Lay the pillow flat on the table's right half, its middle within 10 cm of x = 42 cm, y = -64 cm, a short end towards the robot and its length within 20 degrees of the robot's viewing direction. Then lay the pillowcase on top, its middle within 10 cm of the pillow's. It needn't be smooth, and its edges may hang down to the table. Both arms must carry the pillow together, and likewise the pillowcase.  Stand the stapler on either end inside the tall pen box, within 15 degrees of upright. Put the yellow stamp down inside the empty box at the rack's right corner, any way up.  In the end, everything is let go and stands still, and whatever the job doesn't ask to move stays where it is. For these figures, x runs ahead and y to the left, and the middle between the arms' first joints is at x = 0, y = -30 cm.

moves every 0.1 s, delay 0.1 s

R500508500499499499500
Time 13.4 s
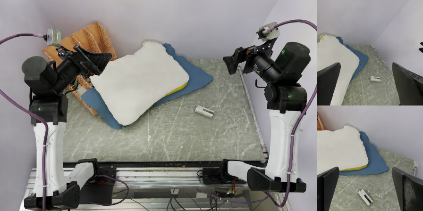C559 R566617378463509592592488538091 L453611368552491585570447452091

R500515500497497498500
R499529499495494496500
R499536497494491494500
R499530495496492494500
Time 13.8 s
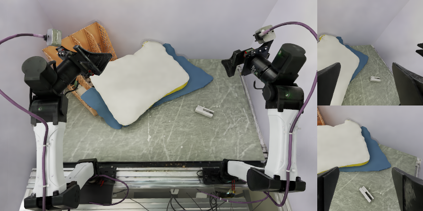C559 R567625379461516591591490541091 L453611368552491585570447452091

R498530494496490493495
R496531493497489493495
R497538493495488492500
R497531493496490494500
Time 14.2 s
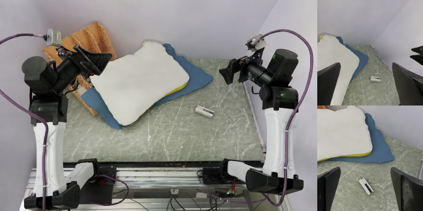C559 R567636378456524586587489548087 L453611368552491585570447452091

R497531494496489493500
R497534495496488493500
R497542495494487493500
R497535495495489494500
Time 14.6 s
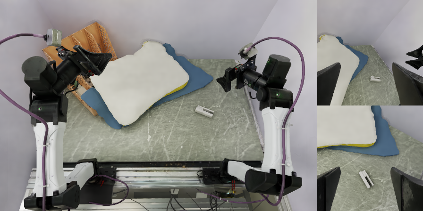C559 R567649376450533580582488557087 L453611368552491585570447452091

R497536496495489494494
R497538497494488494494
R497546497492487493500
R498539497493489494500
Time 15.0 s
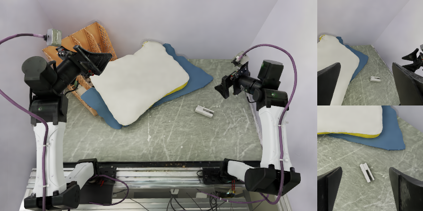C559 R567660375445542573576487564081 L453611368552491585570447452091

R498540496493489494500
R497540496493488494500
R497546496492487494500
R497540496493489496500
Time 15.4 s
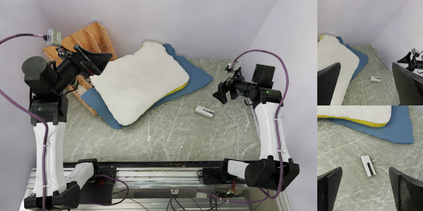C559 R567673375443551564569488571081 L453611368552491585570447452091

R496540496493488496494
R496539497493487495495
R496544498492486495500
R496539497492488496500
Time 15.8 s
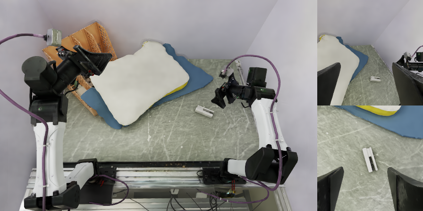C559 R568685375441559555562490578076 L453611368552491585570447452091

R496540497493489496500
R495538499494489496500
R495540501495489496500
R496544505494490496500
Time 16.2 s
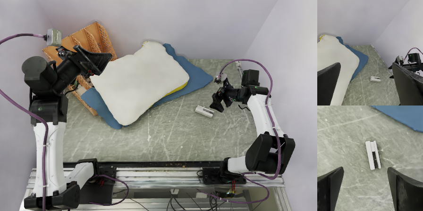C559 R568697374439565545555495583076 L453611368552491585570447452091

R498545508496491496500
R498539510497492496500
R498537510498492496500
R498531510499492496500
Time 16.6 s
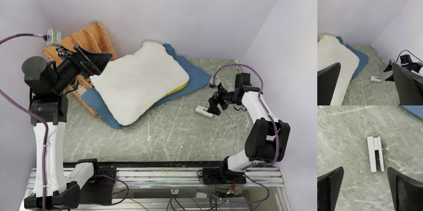C559 R569710376439570536550499586076 L453611368552491585570447452091

R498527509499493496500
R498524507499494497500
R497519505499494498500
R497516504499495498500
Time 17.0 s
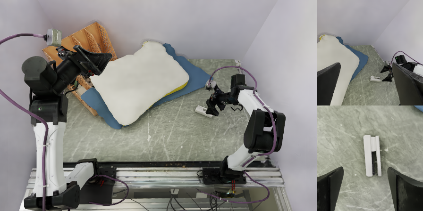C559 R569718378439573532547500589076 L453611368552491585570447452091

R497513503499495499500
R496511503499496499500
R496510503500496499500
R496509504500496499500
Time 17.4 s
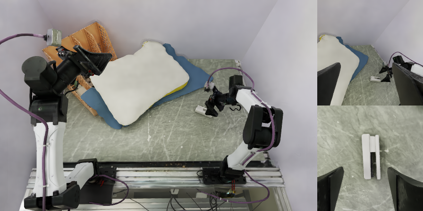C559 R569721378439574530545501589076 L453611368552491585570447452091

R497509504500496499500
R497507502499496499500
R497503502500497500500
R496500501
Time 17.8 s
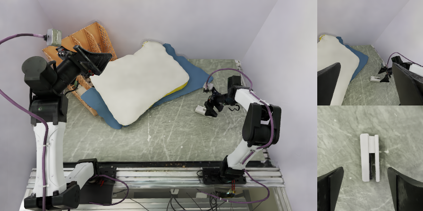C559 R569724379440575528544501590076 L453611368552491585570447452091

R496498502
R496498501
R496498501
R496498501
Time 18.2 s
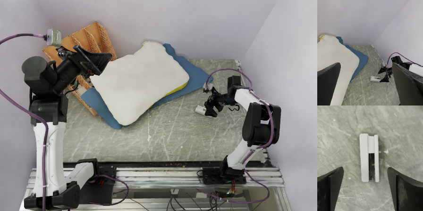C559 R569724379440575528543500590076 L453611368552491585570447452091

R497498501
R498498501
R499498501
R499498501
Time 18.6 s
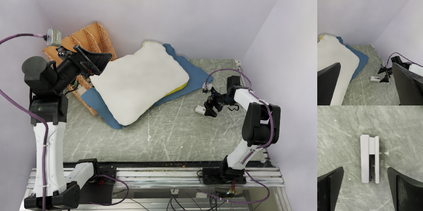C559 R569724379440575528542500591076 L453611368552491585570447452091

R499498501
R499498500
hold
hold
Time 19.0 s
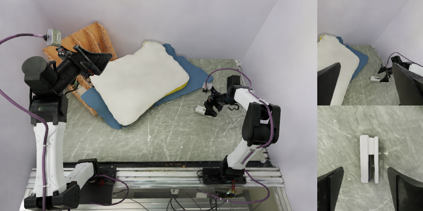C559 R569724379440575528542500591076 L453611368552491585570447452091

hold
hold
hold
hold
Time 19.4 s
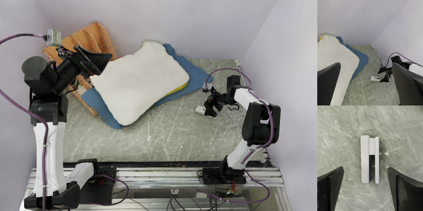C559 R569724379439574528542500591076 L453611368552491585570447452091

hold
R499508502500500500495
R498516504500500500495
R497522505500500500491
R497524506500499499494
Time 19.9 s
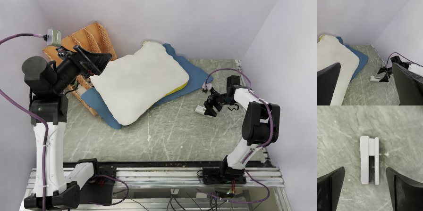C559 R568726380439574527541501591070 L453611368552491585570447452091

R497523504
R498519501
R498517499
R499516498
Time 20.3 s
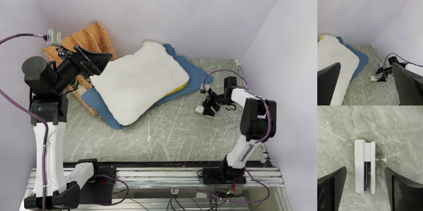C559 R568730383438574527540500592067 L453611368552491585570447452091

R499518496
R499520495
R499520495
R498517495
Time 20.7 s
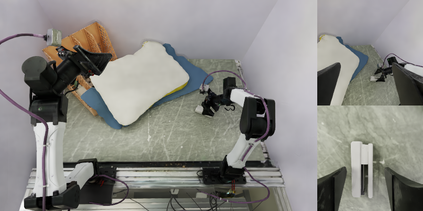C559 R567733384438574527540499592067 L453611368552491585570447452091

R499514494
R499511493
R500510492
R500510492
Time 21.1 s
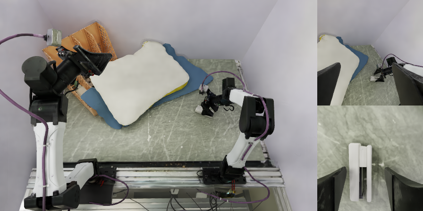C559 R567734384438574528539498592067 L453611368552491585570447452091

R500510491498501500460
R500509492498501500460
R501505496499501500460
R501503498499501499467
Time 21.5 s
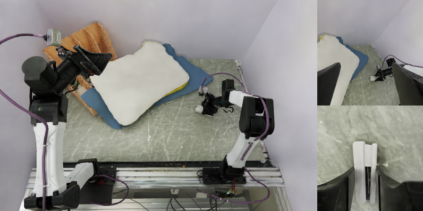C559 R567735383438574527540499592034 L453611368552491585570447452091

R501503497499501499467
R501503497499501499467
R501503497
R501503497
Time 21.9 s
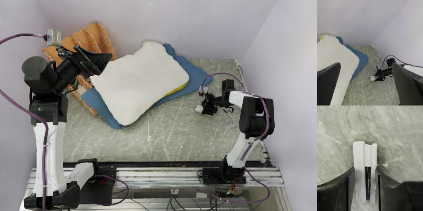C559 R567735383438573528540499592034 L453611368552491585570447452091

R501503497
R502503497
R502503497
R502503497
R502503497
R502503497
R501503497
R501503497
R502503497
R501503497
R501503497
R498494496
R495485494498499499490
R488468491498498499490
R482451489499497499490
R468438485500496500490
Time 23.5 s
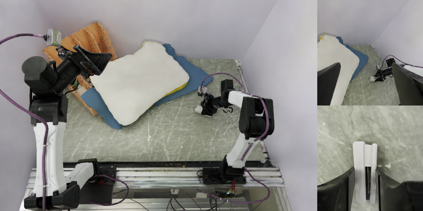C559 R564734379438576522539504592034 L453611368552491585570447452091

R458430487504496500490
R454439489506497501490
R455452487505499501490
R459465488504501501490
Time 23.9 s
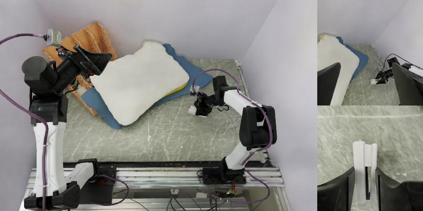C559 R550721372437576519532502595034 L453611368552492585570447452091

R472475492503502501490
R472478491503502501490
R470478492504502502490
R463475490506501502490
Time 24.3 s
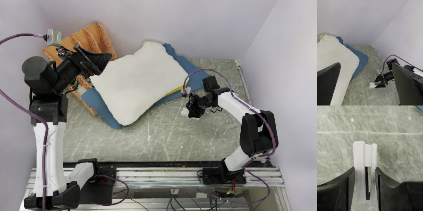C559 R541719366439577516531505595034 L453611368552492585570447452091

R467475494507501503490
R467474495507501503490
R467474497507502503490
R461474493507502503490
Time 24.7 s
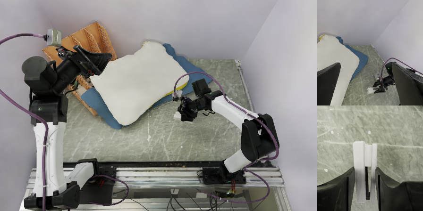C559 R531717361439578514529505595034 L453611368552492585570447452091

R466474496507501504490
R465473497508502505490
R464472499508502505490
R457471496508502505490
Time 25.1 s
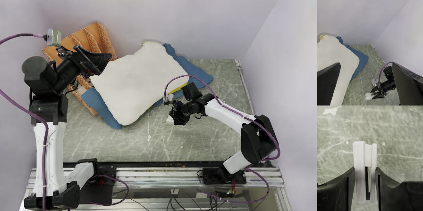C559 R522716355440579513528505596034 L453611368552492585570447452091

R461471499508501506490
R459470502508502507490
R456469507509503507490
R449469505509502507490
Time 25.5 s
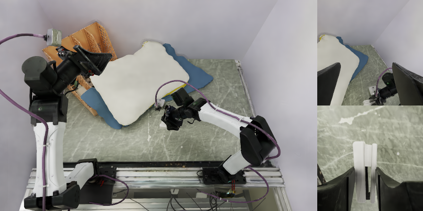C559 R513716348441580511526505596034 L453611368552492585570447452091

R453470507509501508490
R453474507508501508490
R452475507507502508490
R444475506508501508490
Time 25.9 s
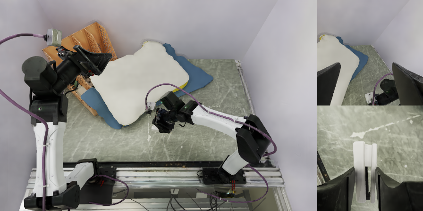C559 R503716344442580511524504597034 L453611368552492585570447452091

R450474506508501508490
R450475507507501509490
R450476508507502509490
R442477506507501509490
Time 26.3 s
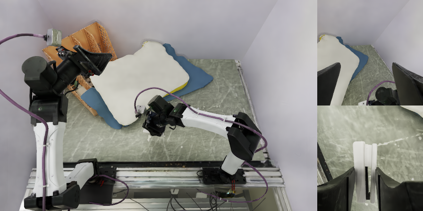C559 R492717341442581510522504597034 L453611368552492585570447452091

R449476506507500509490
R448476505506500510490
R448477507506501510490
R440478506506501510490
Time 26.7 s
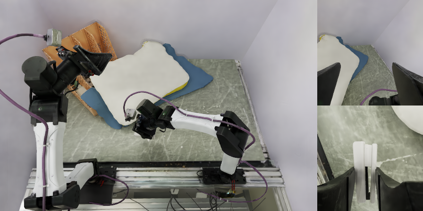C559 R482719338442581509520503598034 L453611368552492585570447452091

R448478505506500510490
R448478503506500510490
R448477504506501510490
R439477504506500510490
